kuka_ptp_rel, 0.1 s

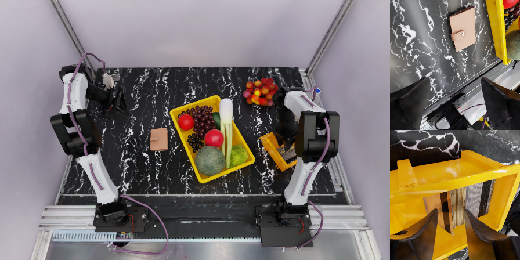R joints -1 113 81 -75 24 64, 275 -351 62, -28 -39 -88, -82 -39 43, 35. L joints 16 121 113 -87 36 22, 366 321 160, 10 -58 -81, -11 -82 57, 73. Camera -172 14 963, 50 1 -86, 0 -100 -1

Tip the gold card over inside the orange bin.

R: PTP_REL {A1 0.07, A2 0.11, A3 0.21, A4 0.02, A5 -0.02, A6 0.09}
R: GRIP(19.2)
L: GRIP(71.5)
